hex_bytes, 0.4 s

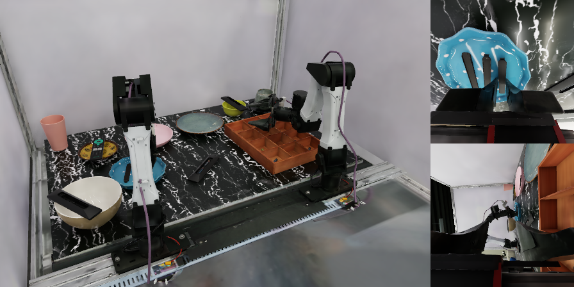R 143 553 1165, -94 1 33, 0 100 -2, 66. L -241 677 980, -4 97 26, 98 -1 18, 16. Camera 705, 0 51 86, 100 0 0

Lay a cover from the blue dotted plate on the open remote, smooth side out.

8008008008008008003498C697B5847A57EF95AFD0
